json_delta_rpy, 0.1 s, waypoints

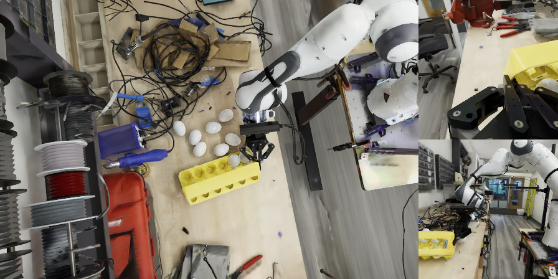R 552 166 82, 4 93 -37, 99 -7 -9, 3. Camera 749 219 1263, -3 -15 -99, -99 17 0

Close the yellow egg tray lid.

{"arm": {"position": {"x": 0.5, "y": -1.2, "z": 0.0}, "rotation": {"roll": 0.3, "pitch": 0.4, "yaw": -0.8}, "grip": 0.00}}
